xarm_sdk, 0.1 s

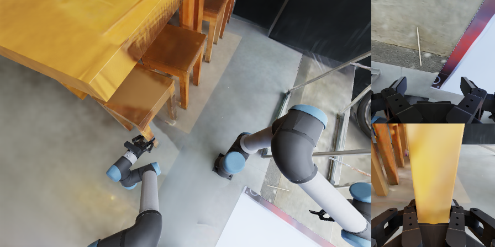R -513 214 191, 4 93 -35, 100 -4 1, 40. L 432 315 193, -40 -11 -91, 26 -97 0, 85. Camera -187 79 1071, -18 34 -92, 88 47 0
right.set_servo_cartesian([-513.3, 213.7, 191.0, 178.6, -69.4, 88.7])
right.set_gripper_position(405)
left.set_servo_cartesian([432.4, 314.7, 193.2, 179.9, 24.8, 15.0])
left.set_gripper_position(850)

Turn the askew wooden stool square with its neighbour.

right.set_servo_cartesian([-503.8, 220.4, 198.8, 179.8, -69.9, 91.4])
right.set_gripper_position(1)
left.set_servo_cartesian([432.7, 314.5, 193.4, 179.9, 24.8, 15.0])
